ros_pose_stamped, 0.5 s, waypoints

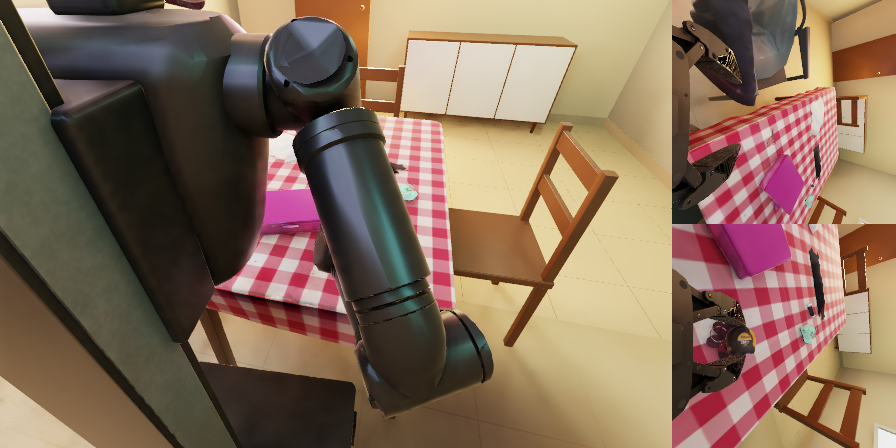R 316 -302 53, 75 -33 -58, -41 -91 0, 47. L 267 429 202, 74 -35 -57, -40 -91 4, 92. Camera -355 -292 631, 77 10 -63, 13 -99 0
right_pose: {position: {x: 0.3165, y: -0.3022, z: 0.0534}, orientation: {x: 0.868, y: -0.187, z: 0.450, w: 0.095}}
right_gripper: {position: 0.0467}
left_pose: {position: {x: 0.2667, y: 0.4288, z: 0.2018}, orientation: {x: 0.870, y: -0.174, z: 0.448, w: 0.112}}
left_gripper: {position: 0.0924}

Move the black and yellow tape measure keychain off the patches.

right_pose: {position: {x: 0.3229, y: -0.3032, z: 0.0629}, orientation: {x: 0.867, y: -0.177, z: 0.457, w: 0.089}}
right_gripper: {position: 0.0019}
